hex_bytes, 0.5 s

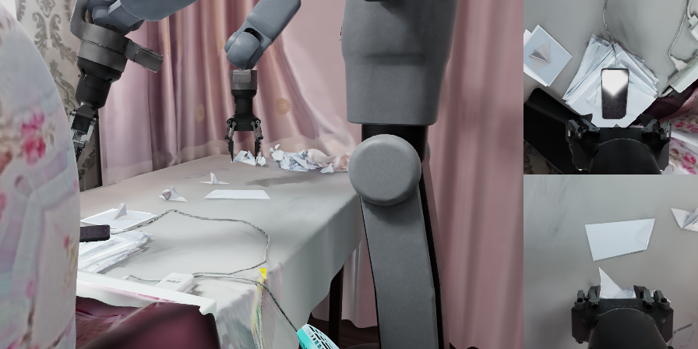R -49 213 1263, 0 100 0, -100 0 3, 60. L -322 153 743, -32 94 -10, 31 0 -95, 88. Camera 294, 0 20 98, 100 0 0

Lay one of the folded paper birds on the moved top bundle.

C6C89DA127F380E4B370F7E980A8018007F47F3255
